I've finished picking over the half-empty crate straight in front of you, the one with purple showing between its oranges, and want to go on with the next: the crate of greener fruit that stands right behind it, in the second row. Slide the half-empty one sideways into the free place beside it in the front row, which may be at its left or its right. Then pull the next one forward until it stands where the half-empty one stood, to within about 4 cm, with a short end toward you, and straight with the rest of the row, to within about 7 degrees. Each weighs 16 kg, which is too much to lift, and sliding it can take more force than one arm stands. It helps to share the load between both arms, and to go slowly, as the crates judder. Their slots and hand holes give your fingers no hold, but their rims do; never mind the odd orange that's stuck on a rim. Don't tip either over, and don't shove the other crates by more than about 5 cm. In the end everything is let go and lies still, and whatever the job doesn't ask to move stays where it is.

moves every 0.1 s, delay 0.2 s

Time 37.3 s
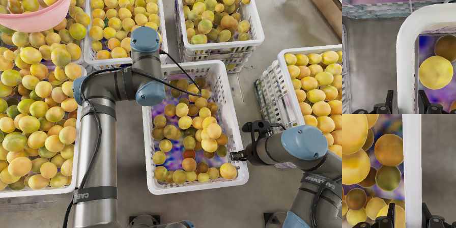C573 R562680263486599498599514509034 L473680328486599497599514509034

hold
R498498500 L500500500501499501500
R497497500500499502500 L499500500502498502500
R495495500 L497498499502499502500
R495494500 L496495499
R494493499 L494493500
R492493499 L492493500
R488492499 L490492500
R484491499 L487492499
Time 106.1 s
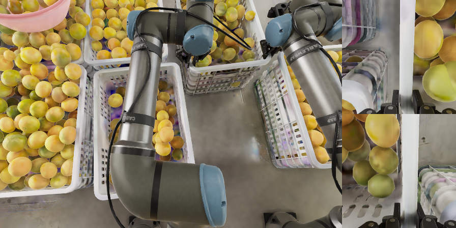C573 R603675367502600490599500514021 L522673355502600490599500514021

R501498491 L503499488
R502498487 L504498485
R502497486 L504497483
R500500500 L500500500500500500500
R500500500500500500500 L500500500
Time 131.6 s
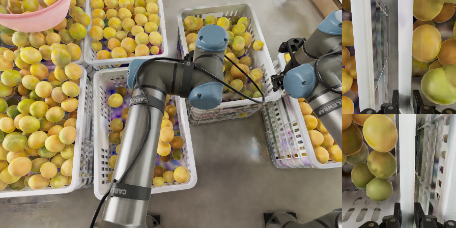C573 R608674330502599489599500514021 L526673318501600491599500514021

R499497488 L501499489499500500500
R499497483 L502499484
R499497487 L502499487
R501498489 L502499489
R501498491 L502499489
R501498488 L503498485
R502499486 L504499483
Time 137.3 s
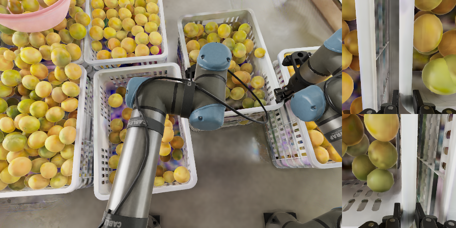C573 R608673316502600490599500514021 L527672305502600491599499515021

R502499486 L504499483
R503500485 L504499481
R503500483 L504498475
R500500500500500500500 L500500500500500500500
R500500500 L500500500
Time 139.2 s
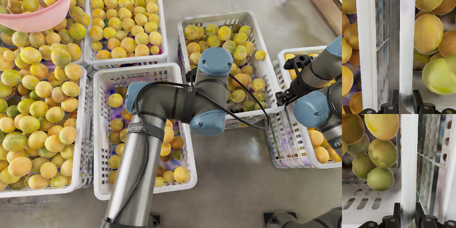C573 R609673313502600490599500515021 L527673302502599490599500515021

R500500500500500500500 L500500500500500500500
R500500500 L500500500
R500500501 L500501505
L500500502
R499500503
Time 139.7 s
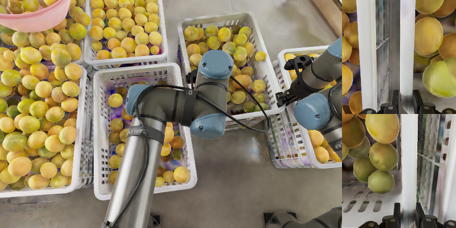C573 R609673313502600491599500515021 L527673301502600491599500516021

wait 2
R501500497 L502499497
R501500494 L503499493
R502500491 L503499491
R501499491 L502499490
R501499490 L502499489
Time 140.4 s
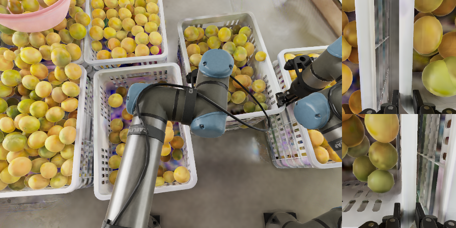C573 R609673312502600490599500515021 L527672300502600491599500516021

R502499487 L503499486
R502499485 L504499484
R503499481 L504497478
R500500500500500500500 L500500500500500500500
R500500500
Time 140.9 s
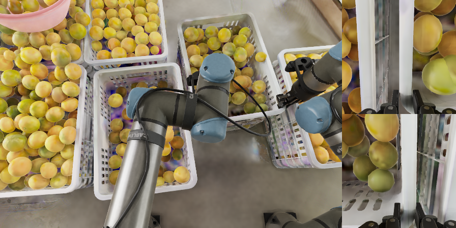C573 R609673310501600492599500515021 L528672299502600492599500516021

R500500500 L499503511
L499502509
R499501503 L499502508
hold
hold
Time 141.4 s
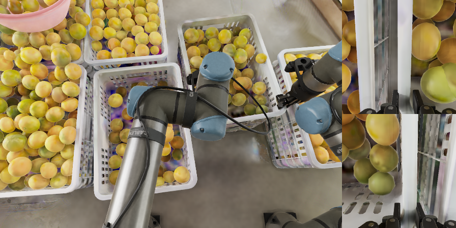C573 R609673311502600492599500515021 L528673300502600492599500516021

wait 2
R501500497 L500498494499500500500
R502501494498499500500 L500497488498500500500
R502502493 L501498488
R502500493 L502499490
R501499493 L502500492
R502497490 L502499489
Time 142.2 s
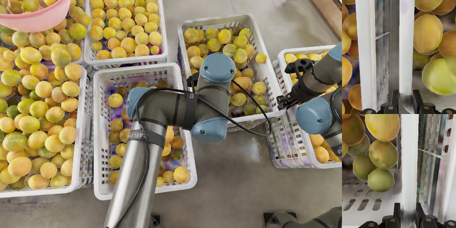C573 R609674310502599490599500516021 L528672297502600490599500516021

R502499487 L503499485
R503499485 L503499483
R503499485 L503500483
R503499479 L504499475
R500500500500500500500 L500500500500500500500
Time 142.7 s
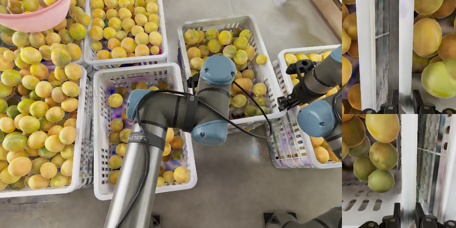C573 R609673307501600492599500516021 L528672296502600491599500516021

R500500500 L500500500
R499503512 L500499496
R498503514 L500500495
R499502509
R500501504
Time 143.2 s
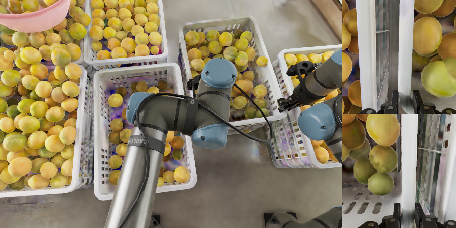C573 R609674309501600492599500516021 L528672295501600491599500516021

hold
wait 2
R501499494498501499500 L500500498
R502499487497501499500 L500500497499501500500
R502499484497501499500 L500501496
R501499487 L501500494
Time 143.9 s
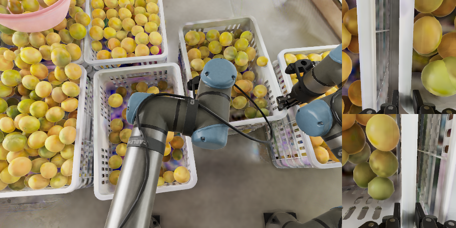C573 R609674309502599490599500515021 L528672294502600491599500516021

R501500489 L502500492
R501499489 L502499489
R502499487 L503499485
R502499485 L503499483
R503499483 L504500483
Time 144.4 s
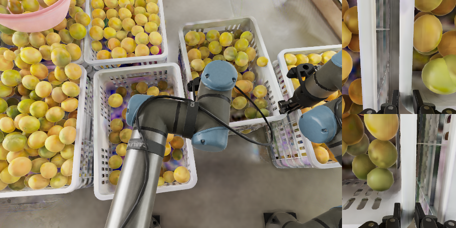C573 R610673305502600490599500515021 L528672292501600492599500516021

R503497478 L504499479
R500500500500500500500 L500500500500500500500
L500500500
R499502508 L500499495
R500501505 L501500498
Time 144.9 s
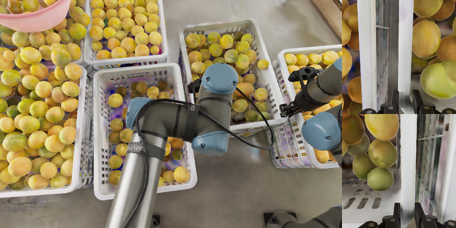C573 R610673303502600491599500515021 L528672292502600492599500516021

R500501504
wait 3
R500499496 L500501498
R499500492498500500500 L500502496498501500500
R499499490 L501502493
R500499490 L501500492
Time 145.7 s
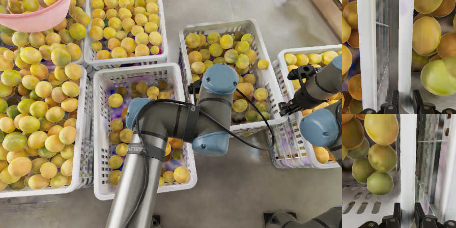C573 R610673303502600490599499515021 L528672290501600491599500516021

R501498491 L502500489
R502499487 L503500486
R502499486 L503500484
R502497481 L504500480
R500500500500500500500 L500500500500500500500
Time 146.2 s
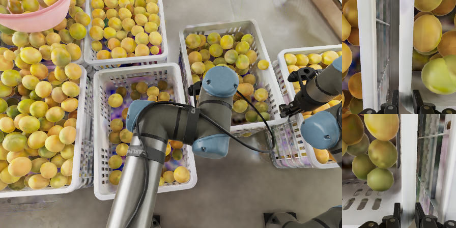C573 R610673301502600491599500515021 L528672291501600492599500516021

L500500500
R498503514 L498501509
R497502512 L499501503
R498502510
hold
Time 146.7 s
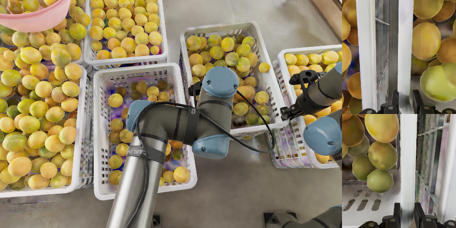C573 R610673302502600490599500515021 L528672290501600492599500516021

hold
R500500494 L500499495499501500500
R500500488499501500500 L500500488498502500500
R499501489 L500500488498502500500
R500501491 L500500490
R500500493 L501500493
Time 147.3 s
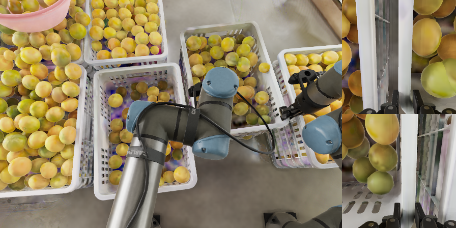C573 R610673299502599490599500514021 L528672287501599490599500514021

R501499491 L502499489
R501499489 L503499485
R502500487 L503500483
R503500484 L503498478
R500500500500500500500 L500500500500500500500
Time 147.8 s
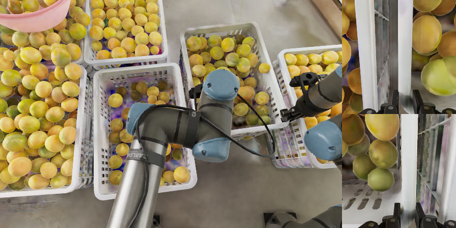C573 R610674298502600491599500514021 L529672286501600492599500514021

R500500500 L500500500
R498503509
R499502507 L500500503
R499501504
hold
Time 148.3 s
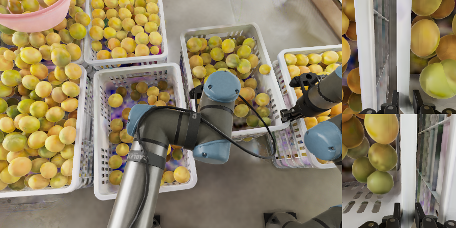C573 R610674298502600491599499514021 L529672287501600491599500514021

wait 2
R499499496 L499500496
R499499492498500500500 L498500491498501500500
R500499489 L499500489
R501499490 L501500490
R502498491 L502499489
R502498489 L503499485
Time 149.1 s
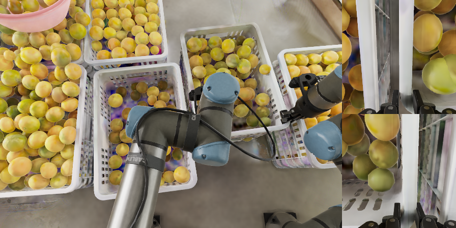C573 R610673296502599490599500514021 L528672285501600491599500514021

R503499486 L504499480
R500500500 L500500500500500500500
R500500500
R498502507 L499502507
L500501504
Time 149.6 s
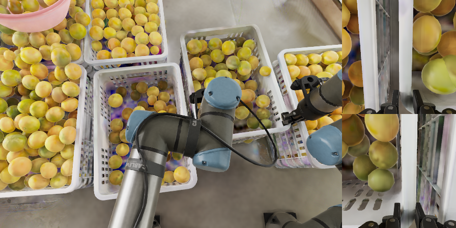C573 R610674296502600490599500514021 L529672284501600492599500514021

L500501503
hold
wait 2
R501500496501500500500 L501501494499500500500
R502500492 L502501489497500499500
R502500489 L503501487
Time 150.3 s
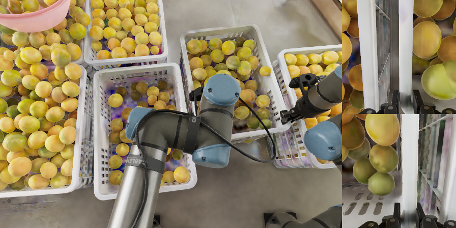C573 R610674296502599489599500514021 L528672285501600491599500514021

R502499491 L502500489
R502499491 L502499488
R503499488 L503499485
R503498484 L503499481
R504497481 L504498478
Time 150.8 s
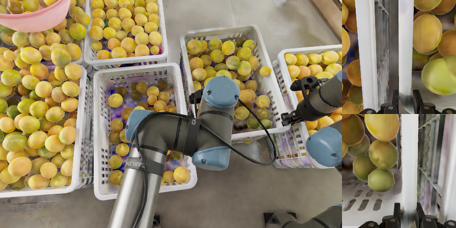C573 R610674294502600490599500514021 L529672282502599490599499514021

R500500500 L500500500500500500500
R500500500 L500500500
R498502509 L498502515
R499500503 L498501511
L500501504
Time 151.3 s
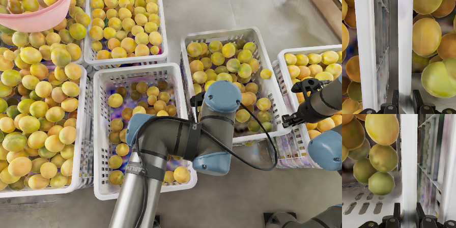C573 R610673293502600490599500514021 L529672282502600490599499514021

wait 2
R501500497 L501499495
R502501494 L502499489
R503501491 L502499484
R502501490 L502500486
R502499490 L502500489
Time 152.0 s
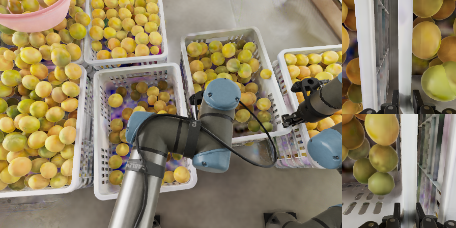C573 R611674292502599490599500514021 L529672280502599490599499514021

R502498490 L502500490
R502498488 L503499486
R502499486 L503500484
R503501484 L503499482
R503498478 L504499477
